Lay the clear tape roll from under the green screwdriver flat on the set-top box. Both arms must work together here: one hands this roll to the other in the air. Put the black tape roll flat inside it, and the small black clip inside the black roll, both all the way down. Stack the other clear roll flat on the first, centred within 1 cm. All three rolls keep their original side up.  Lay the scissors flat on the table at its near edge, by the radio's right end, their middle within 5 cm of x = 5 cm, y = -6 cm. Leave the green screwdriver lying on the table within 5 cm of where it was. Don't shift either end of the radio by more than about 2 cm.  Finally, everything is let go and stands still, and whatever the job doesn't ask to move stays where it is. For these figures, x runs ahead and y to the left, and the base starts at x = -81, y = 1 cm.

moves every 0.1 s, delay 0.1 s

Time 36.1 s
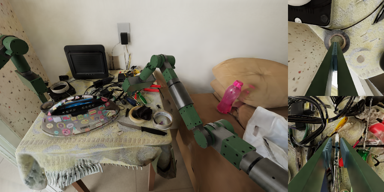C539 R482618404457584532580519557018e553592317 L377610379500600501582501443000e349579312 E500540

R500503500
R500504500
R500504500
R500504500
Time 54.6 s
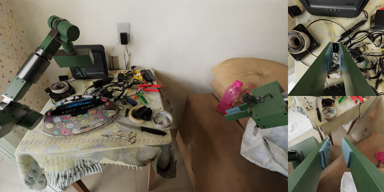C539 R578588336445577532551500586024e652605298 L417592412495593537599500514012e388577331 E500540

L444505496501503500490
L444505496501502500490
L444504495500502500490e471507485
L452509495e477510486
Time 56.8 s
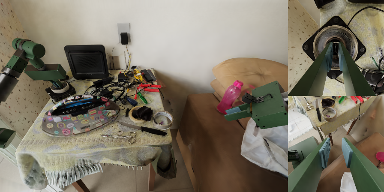C539 R578588336445577532551500586024e652605298 L380610412497593538600500508012e366589318 E500540

hold
hold
L500500500500500500514
hold
L500500500500500500496
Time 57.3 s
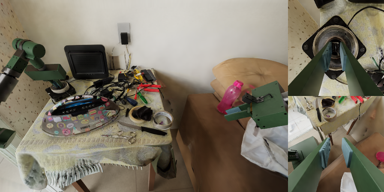C539 R578588336445577532551500586024e652605298 L380610412497593538600500508020e366590318 E500540

L500500500500500500491
hold
hold
hold
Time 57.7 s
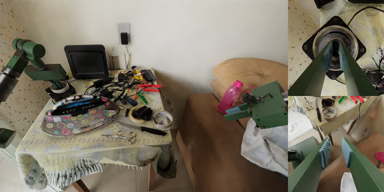C539 R578588336445577532551500586024e652605298 L380610412497593538600500508014e366589318 E500540

hold
L500493500
L501486500
L500481500
L500479500
L500487501501500500511
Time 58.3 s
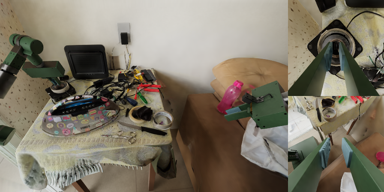C539 R578588336445577532551500586024e652605298 L380605411497593537600500508014e366587319 E500540

L500496501501500500511
hold
hold
hold
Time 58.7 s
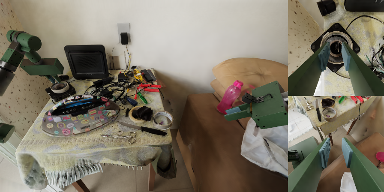C539 R578588336445577532551500586024e652605298 L379602412497592538600500508025e367584321 E500540

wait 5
L511486499498502500510
L521473499497503500510
L538476500496504500500
L551488499494506501500
L557493499493507501500
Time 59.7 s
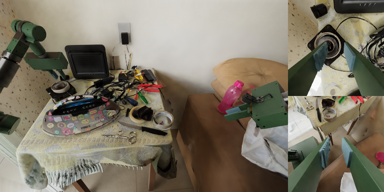C539 R578588336445577532551500586024e652605297 L391595411498594533600501504035e373578326 E500540

L557493499493507500500
L557492498493507500500e544484516
L556492498493507500500e546483514
L557493496493507500500
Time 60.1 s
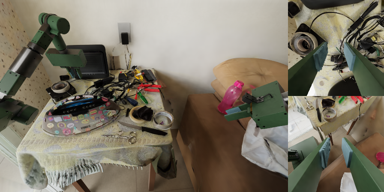C539 R578588336445577532551500586024e652605297 L414593410500597522600501494035e389572332 E500540

L556493494493506500500
L556495491493507500500
L555496488493507501500
L554497483496509500500
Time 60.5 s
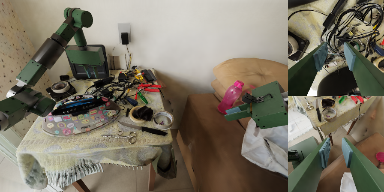C539 R578588336445577532551500586024e652605297 L437591407502599512599500485035e406565335 E500540

L554497481500511499500
L551499478502511498500
L550503475503511498500
L548504471503511498500e524522494
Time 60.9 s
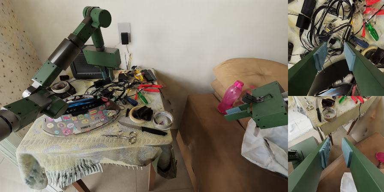C539 R578588336445577532551500586024e652605297 L459590399505599512595499470035e418566335 E500540

L547504469502511498500e524521493
L546505468502511498500
L545505468503512499500
L545505467503512499500
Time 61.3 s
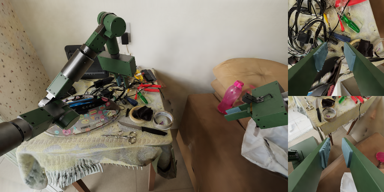C539 R578588336445577532551500586024e652605297 L479592386509598515589498455035e427574332 E500540

L546505467502511498500e513507495
L546505467502511498500e511504497
L544504468503511498500
L544504468503511498500
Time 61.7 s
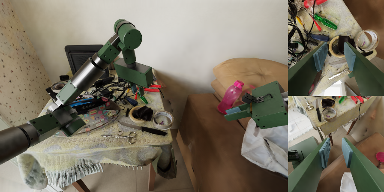C539 R578588336445577532551500586024e652605297 L498594372514598516581498441035e434578330 E500540

L546505467503512498500
L546505467503511498500e514495497
L545504467502511498500e514492498
L541507470502511499500
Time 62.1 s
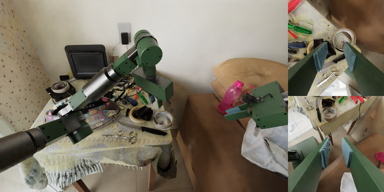C539 R578588336445577532551500586024e652605297 L518596358520596517570498428035e442580327 E500540

L539512472503510499500
L523524483502506499500
L508533494
L500522499
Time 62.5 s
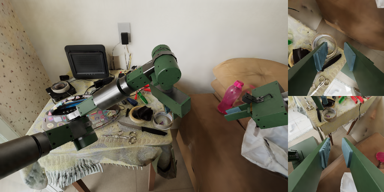C539 R578588336445577532551500586024e652605297 L531603348524595518561500420035e448582324 E500540

L500507499
hold
hold
L502509501
L504519502
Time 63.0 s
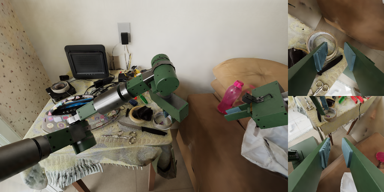C539 R578588336445577532551500586024e652605297 L531607348524596518561500421035e447586323 E500540

L503522501
L501521500
L500517500
L500514500e501513494
